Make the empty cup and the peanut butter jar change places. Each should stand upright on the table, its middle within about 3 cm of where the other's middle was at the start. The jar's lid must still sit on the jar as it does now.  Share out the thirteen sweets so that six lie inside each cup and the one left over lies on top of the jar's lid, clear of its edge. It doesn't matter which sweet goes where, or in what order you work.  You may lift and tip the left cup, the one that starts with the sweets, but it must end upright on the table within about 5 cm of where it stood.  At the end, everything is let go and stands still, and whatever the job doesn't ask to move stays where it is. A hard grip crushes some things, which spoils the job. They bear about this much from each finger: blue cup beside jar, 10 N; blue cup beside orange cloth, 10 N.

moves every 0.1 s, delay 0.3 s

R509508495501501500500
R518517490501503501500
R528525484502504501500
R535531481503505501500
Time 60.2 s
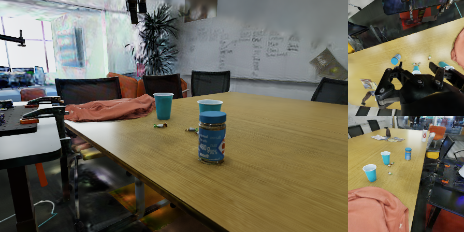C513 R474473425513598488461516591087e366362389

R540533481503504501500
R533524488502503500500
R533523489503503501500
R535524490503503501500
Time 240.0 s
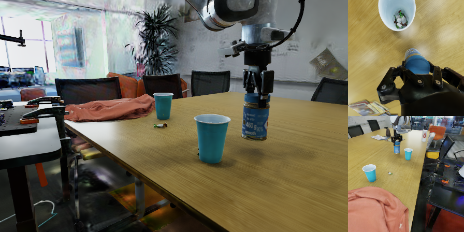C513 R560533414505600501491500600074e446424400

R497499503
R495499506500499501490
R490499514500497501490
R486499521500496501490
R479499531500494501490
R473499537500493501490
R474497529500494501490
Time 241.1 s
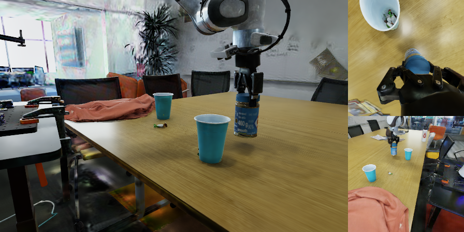C513 R556535428505600501484500599074e445422406

R464492536499492501490
R464492535499492501490
R464492535499492501490
R464492535498491501490
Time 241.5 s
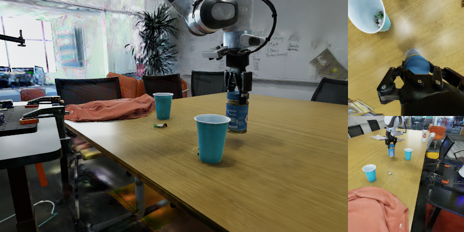C513 R550535440505600502478499598074e443418410

R467492528498492501490
R468493527498492500490
R469493527498493500490
R472496522498493500490
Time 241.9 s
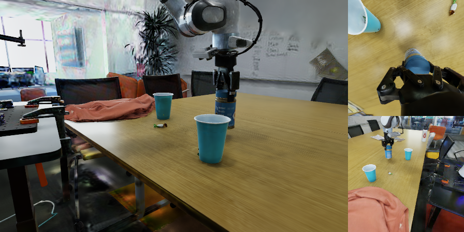C513 R543535452504600503472499596074e440416414

R474498519498494500490
R479502510498496500490
R483506503499497500490
R487509498
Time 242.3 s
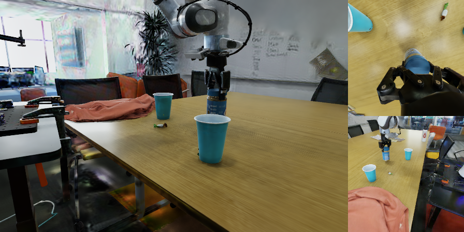C513 R538536461504600503466499594074e439414418

R490512496
R492513497
R493515497
R494513497
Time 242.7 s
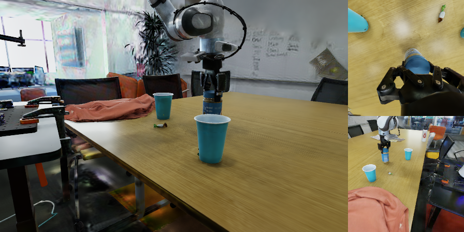C513 R535538463504600502466499594074e438415419

R495511497
R496506498
R497503498
R497500498
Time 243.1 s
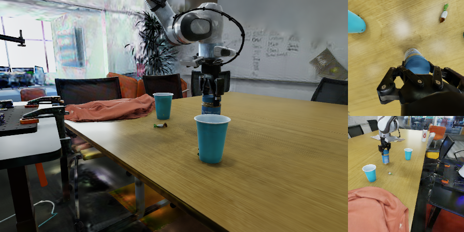C513 R534542463504600503466499594074e439416419

R498499498
R498499498499498500514
R497499498499498500514
R497499499499498500514
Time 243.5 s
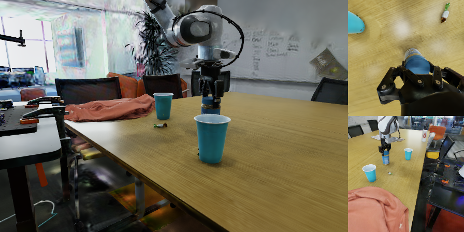C513 R534543463504600503465499594074e439417419

R496500499500499500508
R495501498
R495502498
R495502498
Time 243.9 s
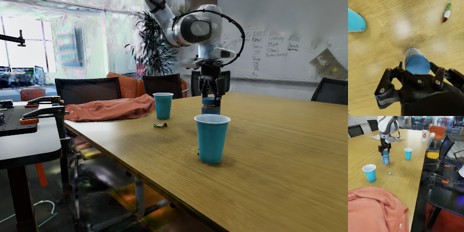C513 R535543463505600502464500593087e439417419

R495502498
R496501499
R497500499
R498499500
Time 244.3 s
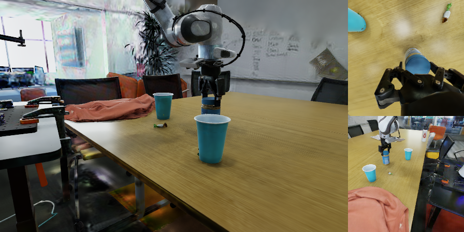C513 R534543462504600502464500593087e439416418

hold
hold
R500488500
R500476500
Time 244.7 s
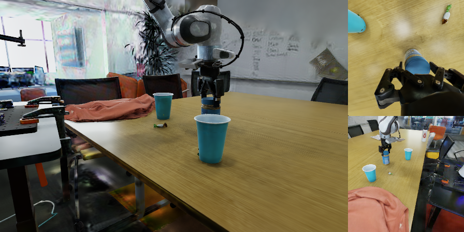C513 R533543462504600502464500593087e439416418

R496460501
R490448502499500502500
R473460506498501503500
R459476509498501504500
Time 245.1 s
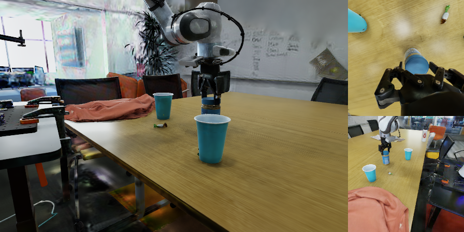C513 R534540463505600502464500593087e438414418

R451493510498501504500
R447504511498500504460
R449508512498500502460
R453508512499501501460
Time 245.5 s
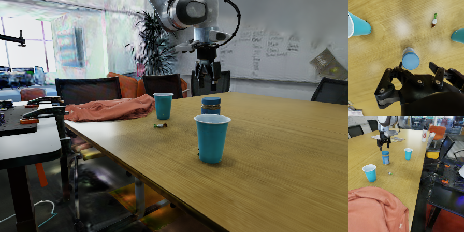C513 R527528466504600502464499593087e433404418

R455508512499501500462
R456508512499501500471
R458508512499501500480
R460508511499501500489
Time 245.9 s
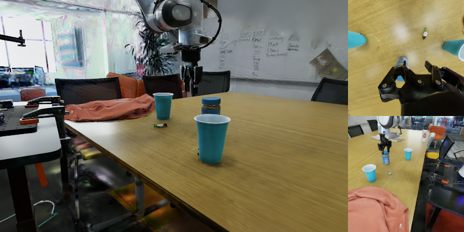C513 R512532470501600501464499593056e429398419

R464508510
R470507509
R477506507499501500500
R484504505
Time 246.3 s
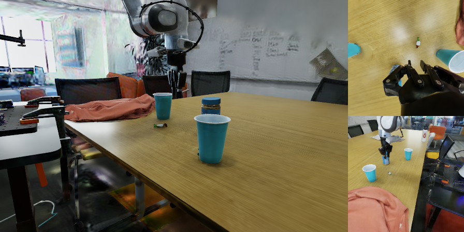C513 R500535474501600501465499594036e426395421

R490504504
R494504504
R496505504
R497505504
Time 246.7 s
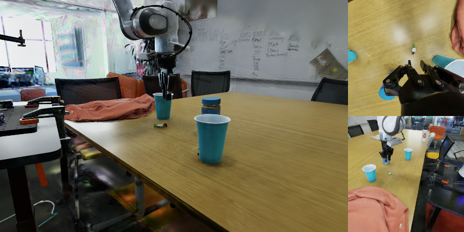C513 R491537476500600501465499594036e423393423

R497505505
R498505505
R498505505
R501504504
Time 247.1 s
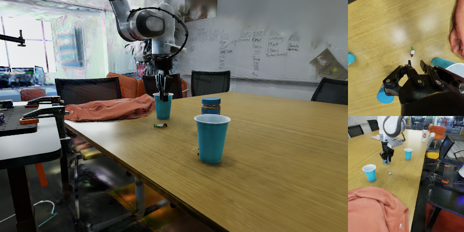C513 R488539477499600501465499594036e423393424

R503503503
R505502502
R507501502
R507501502
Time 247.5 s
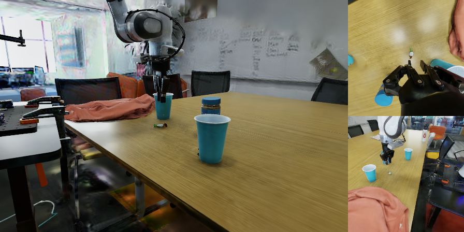C513 R486540478499600501465499594036e422393424

R507501502
R507501502
R506501502
R505501502
R504502502
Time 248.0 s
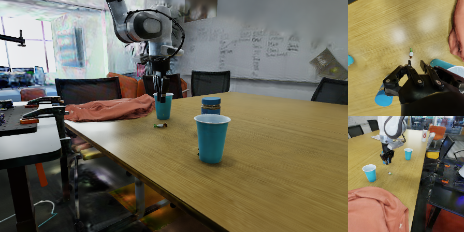C513 R486540478500600501465499594036e422393425

R503503501
R502503501
R501504501
R500503500
